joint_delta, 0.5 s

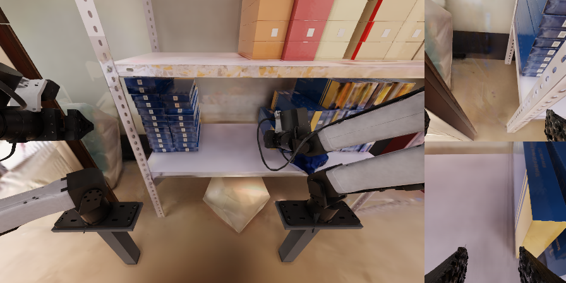R joints 21 58 9 18 16 11, 288 -255 82, 87 3 -49, 1 -100 -3, 43. L joints -50 8 54 -89 -40 -34, 107 356 236, 85 0 -52, 2 -100 3, 94. Camera -236 -4 426, 82 -1 -57, -1 -100 0

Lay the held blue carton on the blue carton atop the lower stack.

R471475491444518503501
